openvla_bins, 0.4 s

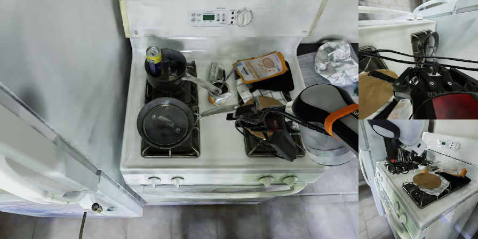R 175 3 739, -72 4 69, -63 -45 -64, 49. Camera 833, 0 -44 -90

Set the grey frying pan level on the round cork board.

128 126 130 129 126 131 145
